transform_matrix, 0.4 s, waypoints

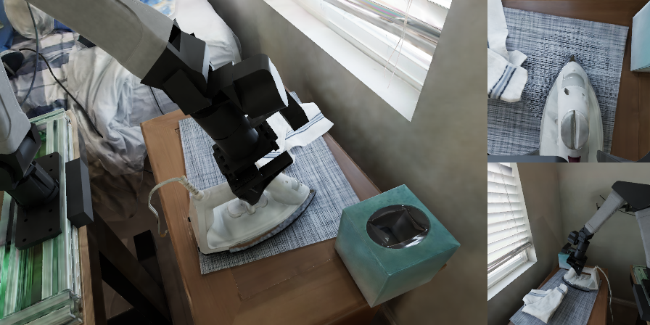R 334 -129 108, 35 -1 -94, -2 -100 0, 69. Camera 253 -466 551, 17 65 -74, 91 -38 -13
matrix: 0.938 -0.016 0.346 0.334 -0.015 -1.000 -0.006 -0.129 0.346 0.001 -0.938 0.108; gripper: 0.069

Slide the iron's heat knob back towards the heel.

matrix: 0.946 -0.016 0.324 0.328 -0.018 -1.000 0.003 -0.126 0.324 -0.009 -0.946 0.106
